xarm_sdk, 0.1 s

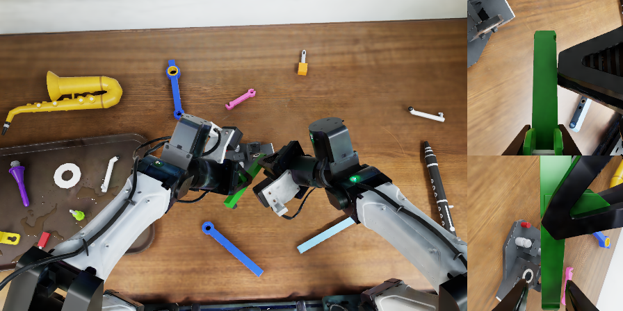R 295 -44 126, 36 67 -65, 52 43 74, 27. L 267 5 131, 11 -70 -70, -33 -69 64, 19. Camera 27 35 890, 36 -1 -93, -4 -100 0
right.set_servo_cartesian([295.0, -44.5, 125.8, 131.4, -11.0, 141.8])
right.set_gripper_position(244)
left.set_servo_cartesian([267.0, 4.6, 130.8, 137.5, -18.1, -9.9])
left.set_gripper_position(170)

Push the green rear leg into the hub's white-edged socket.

right.set_servo_cartesian([286.8, -66.6, 148.1, 132.2, -10.8, 140.5])
right.set_gripper_position(240)
left.set_servo_cartesian([267.6, 6.4, 132.9, 137.4, -18.2, -9.0])
left.set_gripper_position(48)
